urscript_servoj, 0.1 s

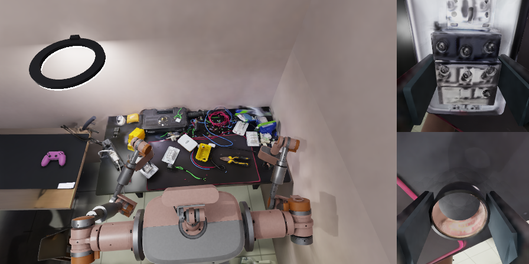R joints 122 -81 -72 -94 -2 128 13, 414 -461 50, 0 0 -100, -57 -82 0, 40. L joints -114 -92 122 -104 -13 125 -84, 453 270 69, 0 1 -100, 72 -69 -1, 45. Camera -158 -16 1353, 55 -3 -84, -7 -100 -1
servoj([2.1369, -1.4121, -1.2584, -1.6403, -0.0408, 2.2277, 0.2321]) # right
rq_move(123) # right
servoj([-1.9848, -1.6140, 2.1325, -1.8174, -0.2220, 2.1876, -1.4712]) # left
rq_move(107) # left

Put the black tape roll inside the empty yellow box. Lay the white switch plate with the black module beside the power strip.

servoj([2.1657, -1.4022, -1.2698, -1.6736, -0.0460, 2.2771, 0.2294]) # right
rq_move(174) # right
servoj([-2.0021, -1.5835, 2.1558, -1.8313, -0.2754, 2.1835, -1.5181]) # left
rq_move(158) # left
